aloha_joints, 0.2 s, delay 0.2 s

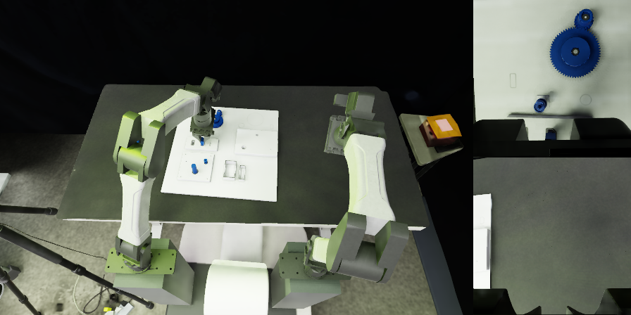R joints -11 73 65 -48 -1 -1, 290 -305 168, 56 -10 -83, -18 -98 0, 29. L joints -22 123 99 -51 -11 -16, 409 107 42, 30 8 -95, -6 -99 -10, 10. Camera -172 -42 878, 52 3 -85, 3 -100 -1
[-0.385, 2.148, 1.720, -0.885, -0.191, -0.284, 0.13, -0.199, 1.273, 1.141, -0.839, -0.013, -0.012, 0.39]

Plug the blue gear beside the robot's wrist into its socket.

[-0.382, 2.164, 1.741, -0.895, -0.184, -0.281, 0.00, -0.199, 1.273, 1.141, -0.839, -0.013, -0.012, 0.39]
